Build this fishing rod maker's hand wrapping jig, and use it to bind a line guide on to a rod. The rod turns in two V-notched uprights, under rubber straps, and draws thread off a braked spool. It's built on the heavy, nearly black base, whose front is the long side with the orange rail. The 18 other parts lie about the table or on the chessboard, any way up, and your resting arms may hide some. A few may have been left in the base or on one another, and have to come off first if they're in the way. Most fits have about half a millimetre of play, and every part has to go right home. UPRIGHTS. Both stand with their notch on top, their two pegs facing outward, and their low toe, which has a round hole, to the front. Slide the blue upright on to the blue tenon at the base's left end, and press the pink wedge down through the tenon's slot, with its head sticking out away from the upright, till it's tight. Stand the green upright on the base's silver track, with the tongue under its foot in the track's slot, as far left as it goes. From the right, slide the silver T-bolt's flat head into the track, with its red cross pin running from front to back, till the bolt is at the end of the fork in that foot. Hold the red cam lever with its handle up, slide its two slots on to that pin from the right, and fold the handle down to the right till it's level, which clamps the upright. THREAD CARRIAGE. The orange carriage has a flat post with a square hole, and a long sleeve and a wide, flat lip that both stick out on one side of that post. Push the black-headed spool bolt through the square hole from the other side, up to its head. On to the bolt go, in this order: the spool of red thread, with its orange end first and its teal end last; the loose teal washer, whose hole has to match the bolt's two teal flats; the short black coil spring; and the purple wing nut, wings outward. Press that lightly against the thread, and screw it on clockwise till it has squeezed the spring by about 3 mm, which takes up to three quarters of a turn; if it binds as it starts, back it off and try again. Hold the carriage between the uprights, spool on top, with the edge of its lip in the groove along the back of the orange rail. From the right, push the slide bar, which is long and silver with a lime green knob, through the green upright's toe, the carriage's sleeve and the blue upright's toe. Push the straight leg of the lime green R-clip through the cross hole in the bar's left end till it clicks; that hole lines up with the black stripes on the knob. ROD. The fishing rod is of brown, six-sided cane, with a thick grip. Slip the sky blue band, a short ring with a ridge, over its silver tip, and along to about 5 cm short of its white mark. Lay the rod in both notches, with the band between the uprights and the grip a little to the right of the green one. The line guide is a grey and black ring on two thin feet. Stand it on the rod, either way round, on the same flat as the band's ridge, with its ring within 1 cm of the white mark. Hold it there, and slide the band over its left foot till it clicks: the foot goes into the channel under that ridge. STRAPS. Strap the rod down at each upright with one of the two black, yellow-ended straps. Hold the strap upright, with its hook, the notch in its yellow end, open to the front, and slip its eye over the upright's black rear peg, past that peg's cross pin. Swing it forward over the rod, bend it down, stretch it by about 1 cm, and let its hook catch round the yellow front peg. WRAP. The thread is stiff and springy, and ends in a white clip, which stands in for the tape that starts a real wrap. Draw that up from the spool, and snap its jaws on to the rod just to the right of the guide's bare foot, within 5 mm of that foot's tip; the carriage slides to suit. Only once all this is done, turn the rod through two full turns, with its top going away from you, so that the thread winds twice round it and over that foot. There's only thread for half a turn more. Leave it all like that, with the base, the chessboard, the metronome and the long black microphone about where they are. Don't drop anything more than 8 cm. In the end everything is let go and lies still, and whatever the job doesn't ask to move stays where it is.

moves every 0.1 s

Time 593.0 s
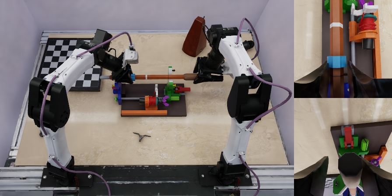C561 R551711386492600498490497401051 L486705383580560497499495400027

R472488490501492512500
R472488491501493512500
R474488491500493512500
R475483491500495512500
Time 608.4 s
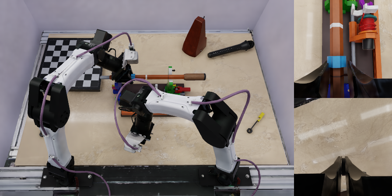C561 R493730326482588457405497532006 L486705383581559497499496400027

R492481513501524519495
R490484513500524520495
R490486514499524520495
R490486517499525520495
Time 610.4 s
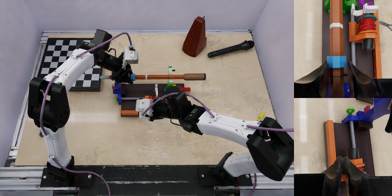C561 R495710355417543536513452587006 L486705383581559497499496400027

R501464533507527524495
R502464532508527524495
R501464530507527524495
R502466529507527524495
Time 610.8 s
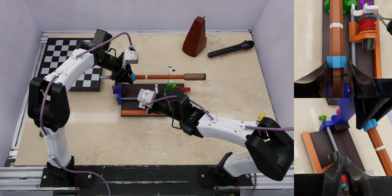C561 R495703362421530554537453580006 L486705383581559497499496400027

R504470529506527524495
R506473528505527523495
R507475527505528523495
R507473526506528524495
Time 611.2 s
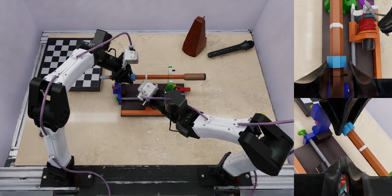C561 R496698370434516574563459565006 L486705383581559497499496400027

R507471527506528525495
R508468527507528525495
R508464528508528526495
R506460527509528527495
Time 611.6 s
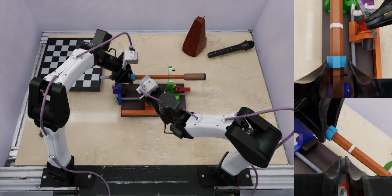C561 R498698375450509586579465550006 L486705383581559497499496400027

R506462525509528528495
R507467523508527527495
R507472517507521523495
R508476515506520521495
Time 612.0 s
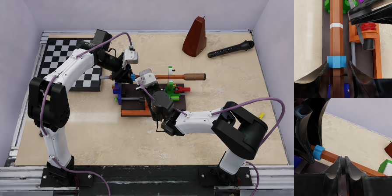C561 R499692382472497596594478527006 L486705383581559497499496400027

R508478512506518520495
R505481512506518520495
R504485511506517519495
R504488511506517519495
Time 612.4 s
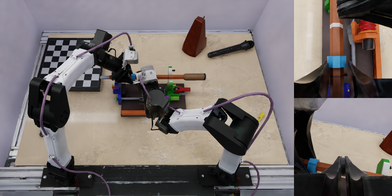C561 R500690385487492599598487512006 L486705383581559497499496400027

R505489510506517519495
R504489507505514517495
R504489504505509514495
R503490501504506511495
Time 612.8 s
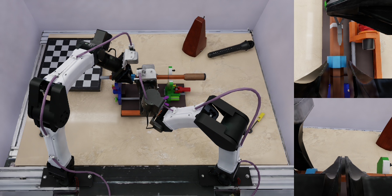C561 R501689387499490599600495500006 L486705383581559497499496400027

R501491500504503509495
R499492500503502508495
R498493500503501508495
R498494500503501506495
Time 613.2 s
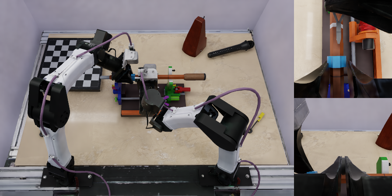C561 R502688387502488599600500498006 L486705383581559497499496400027

R498496500502501505495
R499497500
R499498500
hold
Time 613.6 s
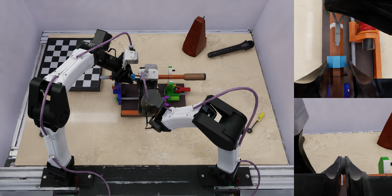C561 R501687387504487599600504497006 L486705383581559497499496400027

hold
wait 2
R499504502499498498495
R498507503497498498495
R497510505496497498495
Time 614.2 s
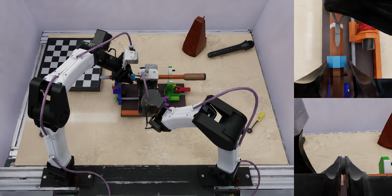C561 R501687387504487599600504497006 L486705383581559497499496400027

R496512505496496497495
R495512505495496497495
R495512505495496496495
R497511506496496497495
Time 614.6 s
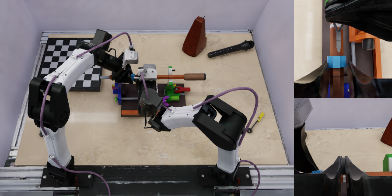C561 R499690388500491600600503500006 L486705383581559497499496400027

R499508505497497497495
R501507505498498497495
R502505504498499497495
R502504504498499498495
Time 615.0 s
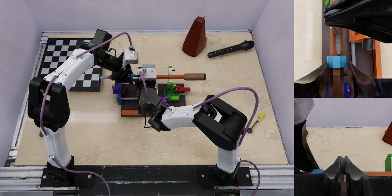C561 R499691388499492600600503501006 L486705383581559497499496400027

R502504504
R502503504
R502502503
hold
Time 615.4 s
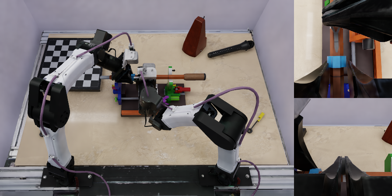C561 R499692389499494600600501502006 L486705383581559497499496400027

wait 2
R500498500
R501497500
R501497500
R501498500
R501498500
R501498500
R501498500
R501500499 L500500500501501500490
R502502499499502501495 L500500500503501500490
R502501499
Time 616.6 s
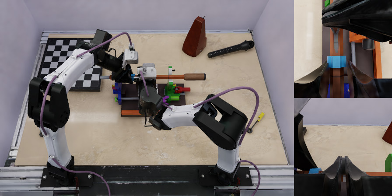C561 R499693389498494600600501502006 L486705383581559497499496400027

R502501499
R502501499 L501500500500499500490
R502501499 L503500499497498500490
R502501500 L503500500501500498490
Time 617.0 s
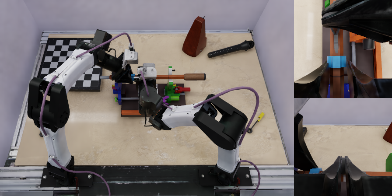C561 R499693389498494600600502502006 L486705383581559497499496400027

R502501501 L504500501506502497490
R501501500 L504500501502503500490
R501501499 L504500501496503503490
R501501498 L505500501499500503490
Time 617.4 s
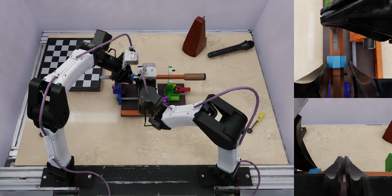C561 R499693389499495600600502501006 L486705383580560497499497400027

R500501497 L507499501504498502490
R500501497 L506500500502498498490
R500501498 L507501501497498495490
R501501500 L509500502498501495490
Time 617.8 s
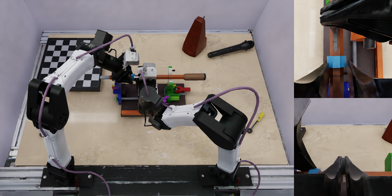C561 R499693389499495600600502501006 L486705383579561499500499400027

R501501501 L510501501503504496490
L511500500499504498490
L511500500494502501490
R500501499 L511500500498500499490
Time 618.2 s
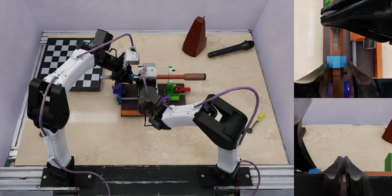C561 R499693389499495600600502501006 L486705383578562498500497400027

R499501497 L512500500504498497490
R499500498 L511500500503500496490
L510500501500502496490
L510500502498503497490
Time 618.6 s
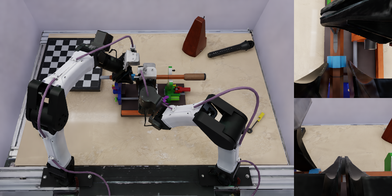C561 R499693389500495600600502500006 L487705383579562501501500400027

L510500502497503497490
L510500501498503497490
L510500501498503496490
L510500501499503496490
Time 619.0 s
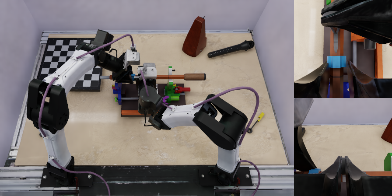C561 R500693389500495600600502500006 L487705383578562500501498400027

L510500501499503496490
L509500501499502496490
L507500501500502497490
L505500501
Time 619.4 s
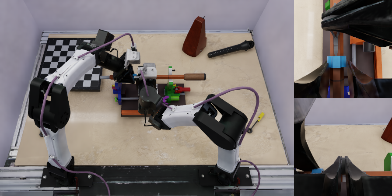C561 R500693389500495600600502500006 L488705383580560498500497400027

L503500501
L502500501
hold
hold
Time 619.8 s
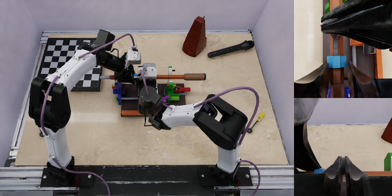C561 R500693389500495600600502500006 L489705383581559497499497400027

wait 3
R500499498501501499495
R500499498501501499514
hold
hold
R500499500501501500491
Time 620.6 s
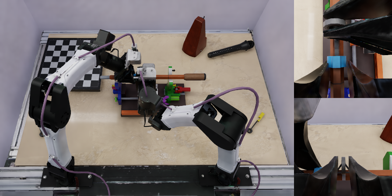C561 R500693388501495600600500499017 L489705383581559497499497400027

R500499500501500500490
R499499500501500501493
hold
hold
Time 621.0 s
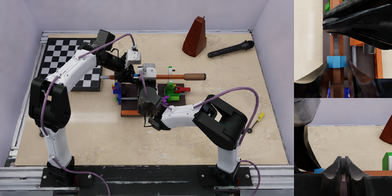C561 R500692388501494600600501499007 L489705383581559497499497400027

R499502500
R499503501 L502500499
R499503501 L504501498
R499503501 L506501498
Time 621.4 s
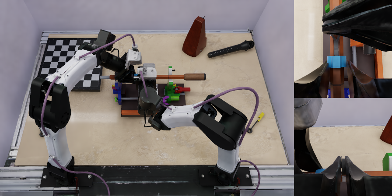C561 R500692388501493600600502499007 L490705383581559497498498400027

R499503501 L506501498501501499490
R499503501 L504500499500500500490
R499503500 L504500499499500501490
R499503500 L505500499
R499503500 L506500498499498501490
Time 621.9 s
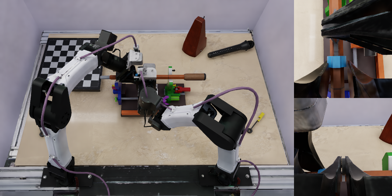C561 R500692388502494600600502498007 L491705383581559498498499400027

R499502500 L507500498
R499502500 L508500498498498499490
L507500498498500499490
L506501499
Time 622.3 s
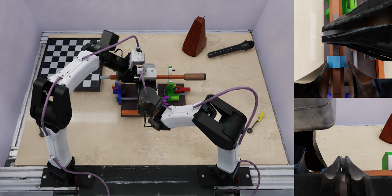C561 R500692388502494600600501498007 L492705383581559498498500400027

L506501499498500500490
L507500499498500501490
R498500500 L509500498498498501490
R497500500 L509501498498497500490
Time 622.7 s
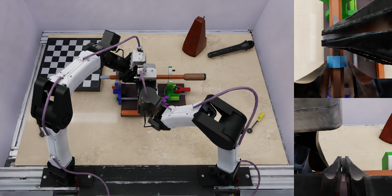C561 R500692388502494600600501498007 L494705383580559498498500400027

R496501500 L506501499498498499490
R495501499 L502501500498500498490
R494501501 L502500500498502499490
R494500502 L503500499498502501490
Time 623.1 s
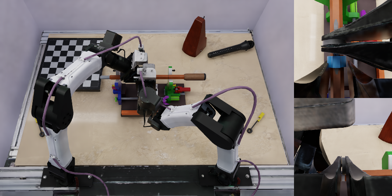C561 R500693389503494600600501497007 L495705383580559498499499400027

R493498501 L503500499498500502490
R493497499 L503500498499498502490
R493498498 L503500499499498499490
R494499497 L502501499499498497490
